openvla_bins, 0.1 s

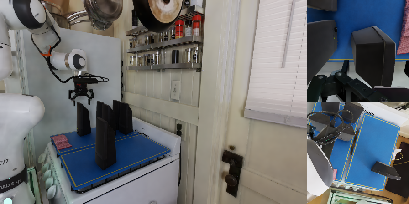R -465 22 1026, -2 99 15, -78 8 -62, 87. Camera 444, 3 -98 -17

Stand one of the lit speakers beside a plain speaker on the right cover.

128 131 128 128 128 128 255
